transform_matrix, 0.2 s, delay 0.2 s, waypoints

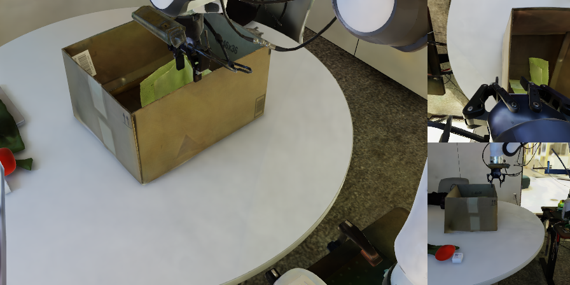R 649 81 296, 0 -1 -100, 99 15 0, 62. Camera -90 466 881, 61 -37 -70, -53 -85 0
matrix: -0.146 0.989 0.004 0.649 0.989 0.146 -0.006 0.081 -0.006 0.003 -1.000 0.296; gripper: 0.062

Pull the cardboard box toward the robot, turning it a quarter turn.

matrix: -0.144 0.990 0.001 0.653 0.990 0.144 -0.006 0.079 -0.006 0.000 -1.000 0.281
